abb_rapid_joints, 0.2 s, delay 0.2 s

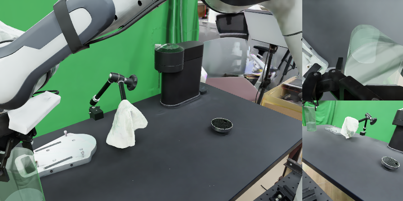R joints 27 33 22 -93 -14 125 8, 474 495 184, 1 0 -100, -72 70 0, 83. Camera -80 487 596, 73 -51 -46, -57 -82 0
MoveAbsJ [27.4,33.0,22.4,-93.4,-13.6,124.7,7.8], vmax, fine, tool0;
g_MoveTo 83.5;

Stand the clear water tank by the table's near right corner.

MoveAbsJ [28.6,34.7,21.4,-90.7,-13.8,123.5,7.6], vmax, fine, tool0;
